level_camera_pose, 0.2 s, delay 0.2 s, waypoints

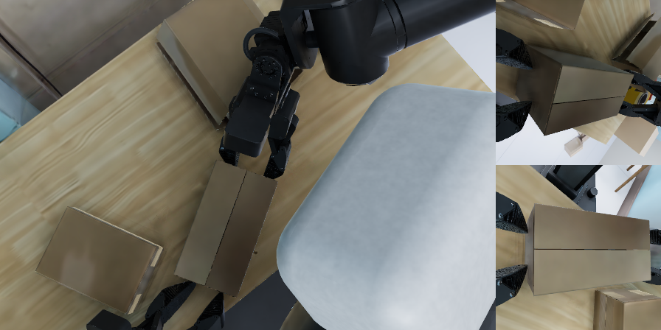R 3 985 155, -15 86 -49, -94 4 34, 42. L -63 986 -27, 50 59 64, 86 -39 -32, 44. Camera 1048, 0 99 16, 100 0 0
R501746289485586451406504534042 L484746243550559564586461468044

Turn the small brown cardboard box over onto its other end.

R501742285485585450406503534042 L486741245550559564586461468042
